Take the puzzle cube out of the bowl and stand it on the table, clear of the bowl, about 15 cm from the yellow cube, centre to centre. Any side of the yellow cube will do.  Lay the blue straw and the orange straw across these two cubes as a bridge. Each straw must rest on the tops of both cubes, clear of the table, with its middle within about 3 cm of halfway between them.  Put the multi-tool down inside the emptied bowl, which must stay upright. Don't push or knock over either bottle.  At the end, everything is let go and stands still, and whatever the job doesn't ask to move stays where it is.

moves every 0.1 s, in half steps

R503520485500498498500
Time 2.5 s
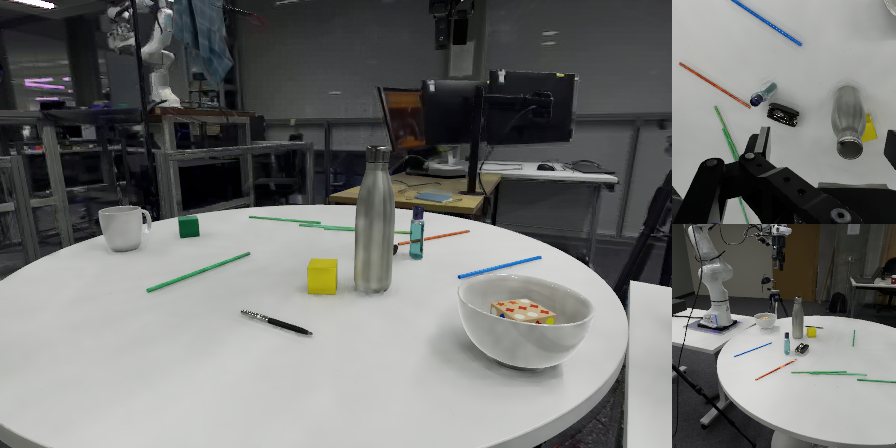C514 R542478414507597523449523417087e639406333

R505540470498494499500
R507562453495490495500
R507576443495486495500
R507580437493482496500
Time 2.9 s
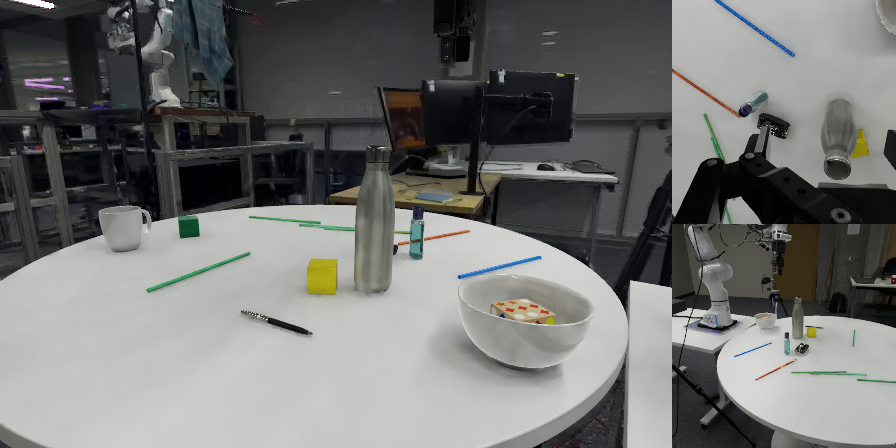C514 R543486409510597521454523414087e639406334

R510580432493480496500
R512578431491478496500
R514576431491478498500
R516576430489476498500
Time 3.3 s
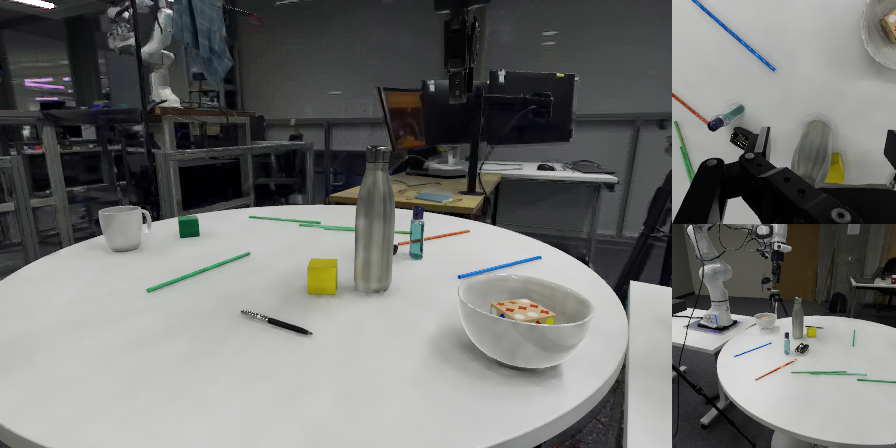C514 R544497401512597519462522410087e640406334

R518574430489476498500
R518574428489476496500
R518574428489474496500
R516574428489474496500
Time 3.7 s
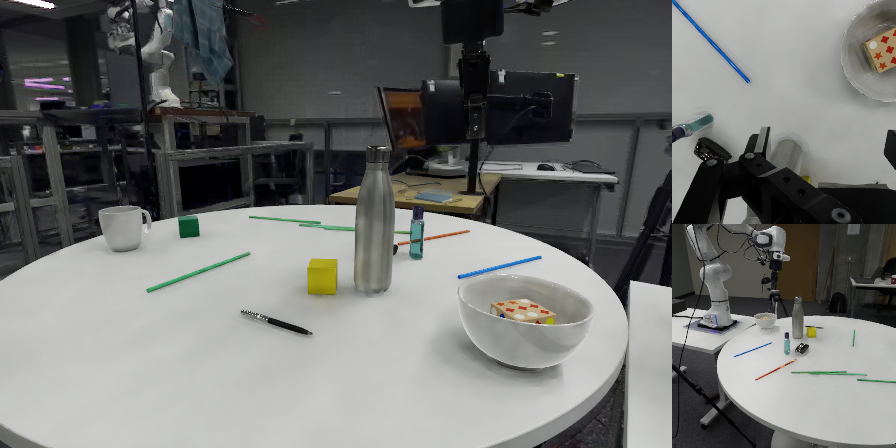C514 R546510390515598515474518405087e640406334

R514576431487474497500
R514576431487476497500
R513578433487476497500
R510580432487476497500
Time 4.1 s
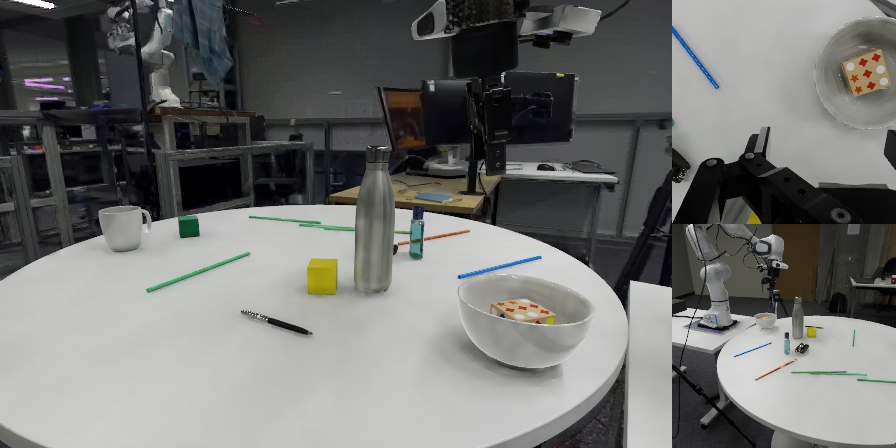C514 R549521381517598511486514402087e640405336

R510580432485474497500
R509580432485474497500
R507576437485476497500
R505556452489482498500
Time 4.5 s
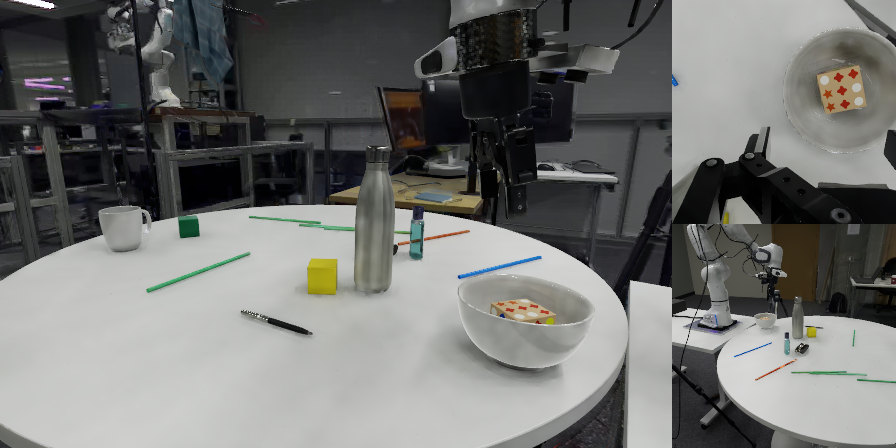C514 R550533372518598507498508400087e636405338

R504548458489484498500
R501540463491486498500
R502536465492488500500
R500534467492490500500
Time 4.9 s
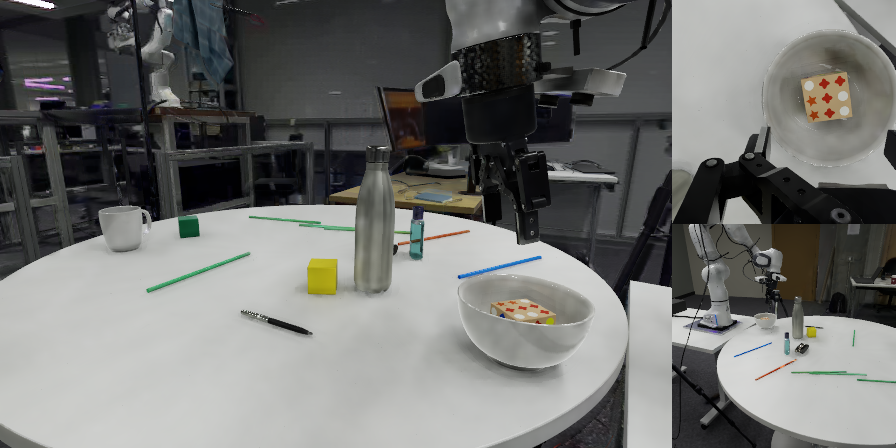C514 R551539367520598506505505400087e632404340

R501530471492490502500
R500524475492492502500
R501520477494492501500
R501518477494494501500
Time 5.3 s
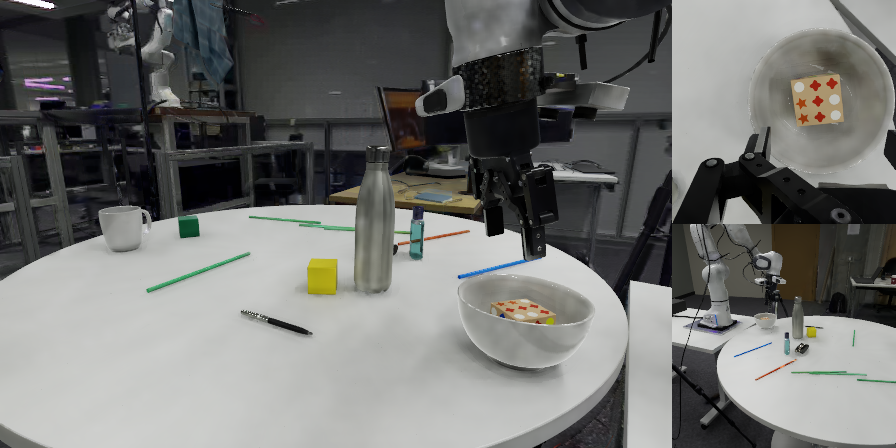C514 R552542365520598504508503400087e629404341

R499518478494494501500
R499518480494494501500
R500512484496496501500
R499508486
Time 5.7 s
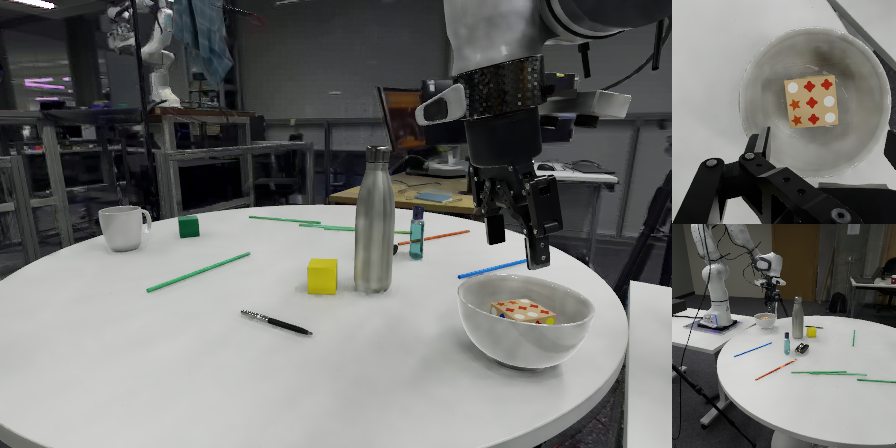C514 R552544363521598504510501401087e628404341

R499504488
R498502490
R498502490
R498500490
R498500492
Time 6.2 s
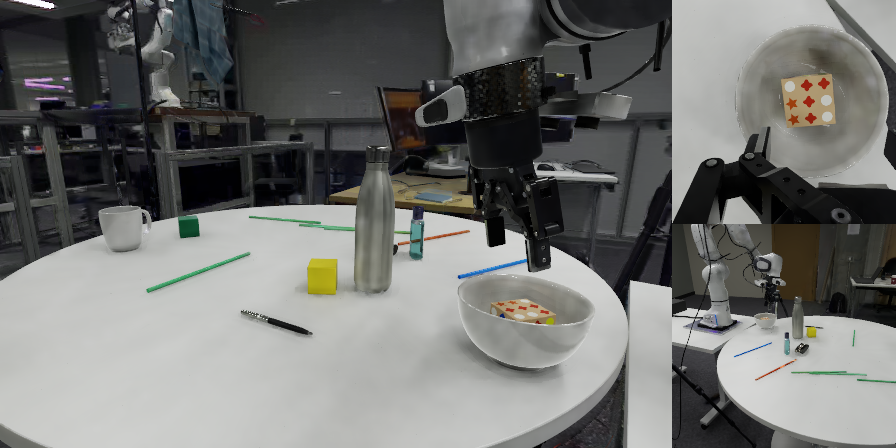C514 R552544362521598503510501401087e627404341

R501500496
R501500498
hold
hold
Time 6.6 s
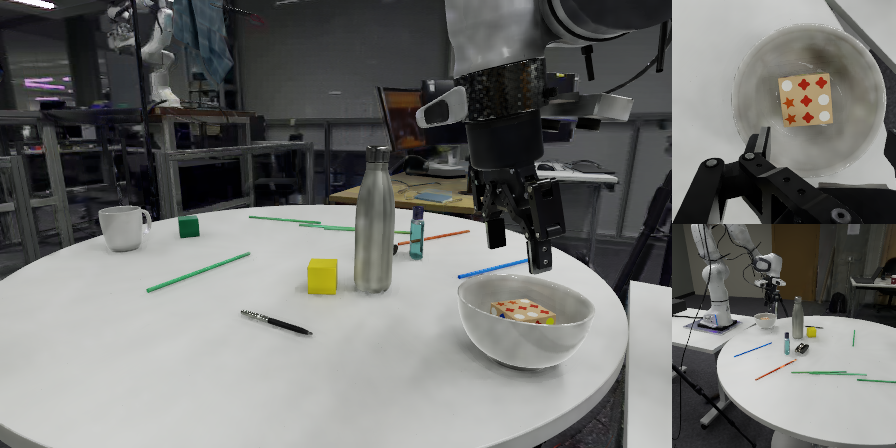C514 R552545362520598502511500401087e627404341

hold
hold
R504526509500488502487
R510554518500478502487
R513554520500478500488
